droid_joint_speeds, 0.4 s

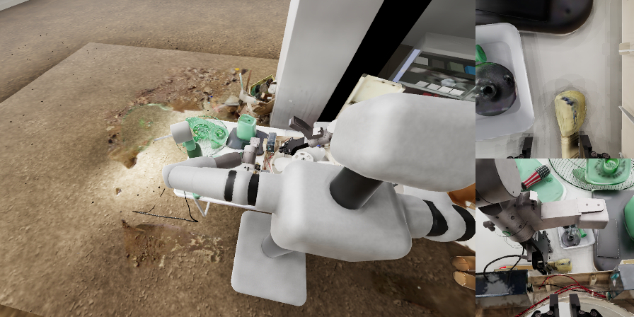R joints 56 34 -65 -116 46 57 25, 330 88 236, 7 71 -71, 100 -10 0, 11. L joints -22 61 59 -120 -111 32 57, 321 207 16, 29 -14 -95, -8 -99 12, 47. Camera -181 208 891, 54 10 -84, 18 -98 0

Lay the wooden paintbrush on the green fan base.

[0.00, 0.00, 0.00, 0.00, 0.00, 0.00, 0.00, 0.87, 0.01, -0.03, 0.03, -0.02, 0.03, -0.02, 0.09, 1.00]
